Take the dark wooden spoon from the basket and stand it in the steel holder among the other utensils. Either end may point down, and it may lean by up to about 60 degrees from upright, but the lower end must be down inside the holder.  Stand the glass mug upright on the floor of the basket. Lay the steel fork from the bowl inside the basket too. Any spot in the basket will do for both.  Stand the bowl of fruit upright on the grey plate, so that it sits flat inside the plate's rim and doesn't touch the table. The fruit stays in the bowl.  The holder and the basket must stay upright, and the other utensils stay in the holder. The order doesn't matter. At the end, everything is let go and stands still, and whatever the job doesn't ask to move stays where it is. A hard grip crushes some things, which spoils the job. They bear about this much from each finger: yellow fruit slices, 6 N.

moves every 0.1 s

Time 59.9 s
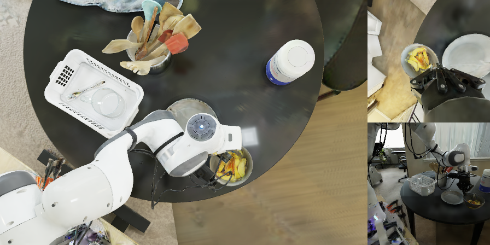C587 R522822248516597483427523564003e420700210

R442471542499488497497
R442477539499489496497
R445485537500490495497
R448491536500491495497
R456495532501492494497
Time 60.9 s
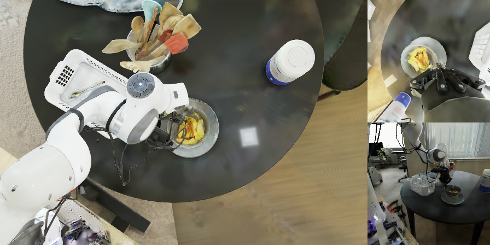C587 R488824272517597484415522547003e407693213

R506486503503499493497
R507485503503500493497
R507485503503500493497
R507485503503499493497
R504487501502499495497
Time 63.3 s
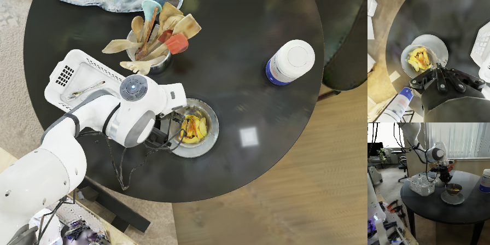C587 R490820273523597487416526547003e405692211

hold
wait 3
R499510499
R499520499
R499529499
R500535499
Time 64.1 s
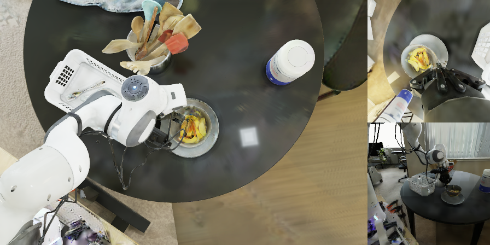C587 R490825273522597487416525547003e407693213

R501532499
R501526499
R501515499
R502506500
R502502499
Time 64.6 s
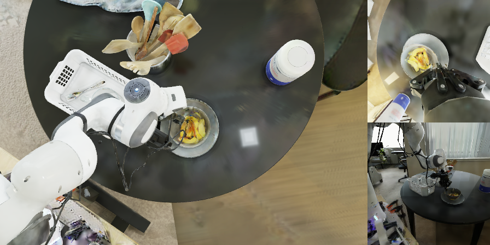C587 R490832273521597487416525548003e410696216

R502502499
R502502499
R501502500
R501502500
R500502499
R499502499500500500530
R499502499500500500530
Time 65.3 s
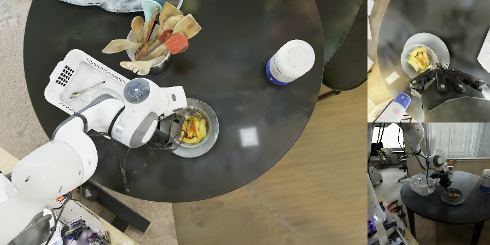C587 R490833273522597487416526547009e410696216

R499502499500500500528
R498501500500500500519
R498500500500500500511
R498499500
R498499500
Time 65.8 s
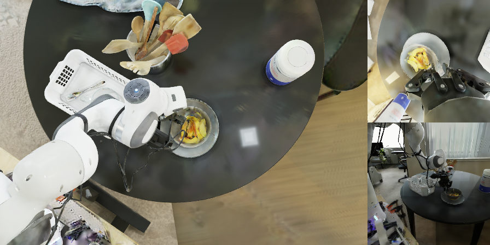C587 R490833273523597487416526547033e410697217

hold
hold
hold
R499499498
hold
hold
hold
R500498500
R500498500
R500498500
R500498500
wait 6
R496489501
R494477502
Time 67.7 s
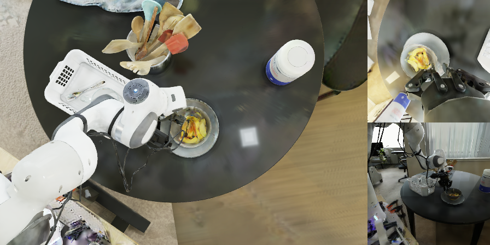C587 R490832273523597488416526548033e409696216

R492459503499500500540
R490446502499500501540
R490440501499500502540
R490440500499500502540
R491451499499499503535
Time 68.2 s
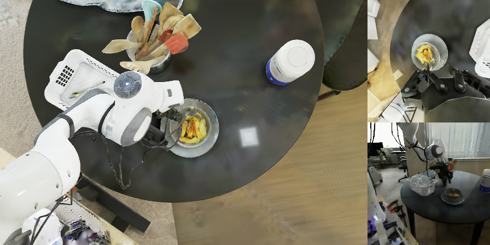C587 R490813274526596487417529548066e402690209

R491463500499499504527
R492481501499498505518
R493493503499498505509
R494500504500499505500
R495503504500499504500
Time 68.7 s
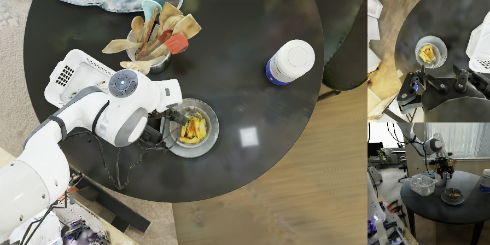C587 R489805273526596487417529548088e398687205

R495503504500499504500
R495502504500499504500
R496502504499499504500
R499501503
R503500503
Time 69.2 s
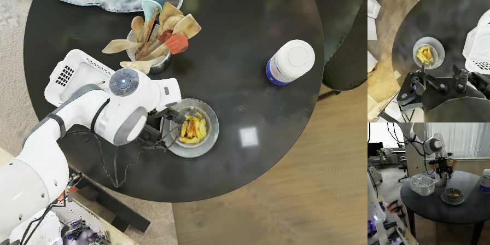C587 R486806274522597487416526547088e398687205

R504501502
R504502501
R503503501
R502502501
hold
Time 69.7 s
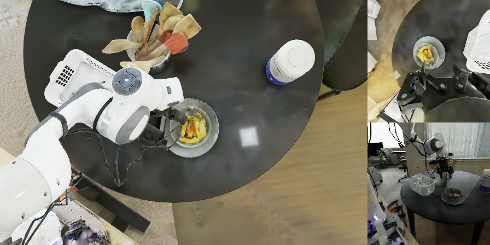C587 R488806274522597487416526547088e399688206

hold
hold
hold
hold
hold
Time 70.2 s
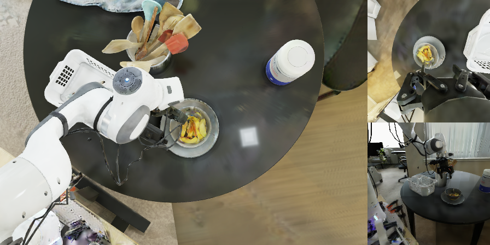C587 R488806274522597487416526547088e400688206

hold
hold
hold
hold
hold
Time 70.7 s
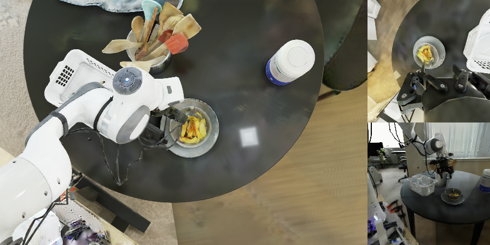C587 R488806274522597487416526547088e400688206

hold
hold
hold
hold
hold
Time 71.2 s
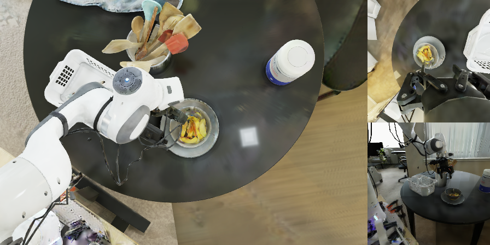C587 R488806274522597487416526547088e400688206

done
